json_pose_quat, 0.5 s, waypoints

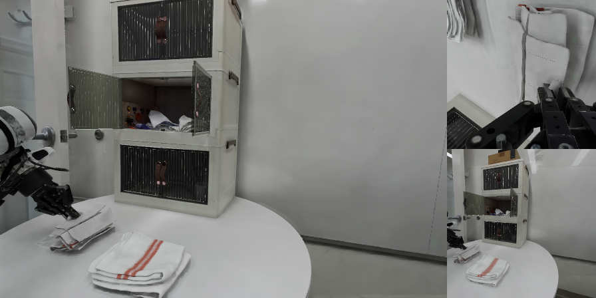R 571 135 70, 30 -57 -76, 8 81 -58, 10. Camera 39 -379 351, 98 15 -11, 16 -99 4
{"arm": {"position": [0.571, 0.135, 0.070], "rotation": [0.155, -0.007, 0.939, -0.306], "gripper": 0.010}}

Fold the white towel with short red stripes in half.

{"arm": {"position": [0.572, 0.153, 0.054], "rotation": [0.154, 0.010, 0.958, -0.240], "gripper": 0.000}}
